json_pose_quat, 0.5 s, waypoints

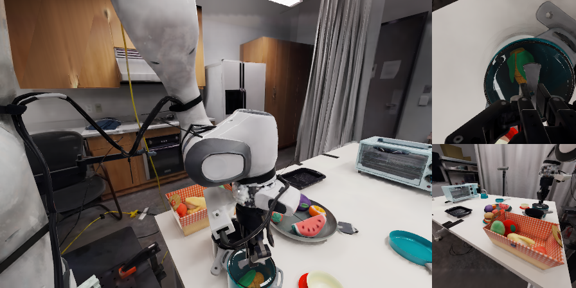R 375 -114 108, 2 0 -100, 48 88 1, 12. Camera 114 -322 486, 60 75 -28, 78 -63 -3
{"arm": {"position": [0.375, -0.114, 0.108], "rotation": [0.008, 0.248, 0.969, 0.001], "gripper": 0.012}}

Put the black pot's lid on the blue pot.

{"arm": {"position": [0.373, -0.112, 0.106], "rotation": [0.010, 0.246, 0.969, 0.003], "gripper": 0.000}}
